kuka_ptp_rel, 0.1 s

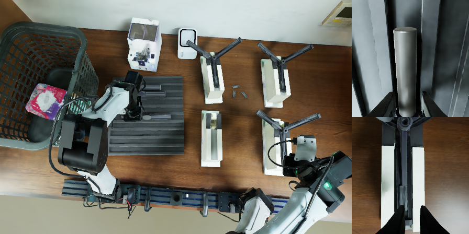R joints -50 49 43 -58 -15 -46, 167 -378 164, 48 -17 -86, -4 -98 17, 13. L joints -9 107 66 -49 0 -104, 317 204 33, -1 0 -100, 100 9 -1, 24. Camera 51 20 897, 30 2 -95, 7 -100 1

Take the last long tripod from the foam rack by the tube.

R: PTP_REL {A1 0.59, A2 1.12, A3 4.11, A4 -4.33, A5 -0.67, A6 0.14}
R: GRIP(0.0)
L: PTP_REL {A1 0.00, A2 0.19, A3 0.06, A4 -0.06, A5 0.01, A6 -0.05}
L: GRIP(20.4)
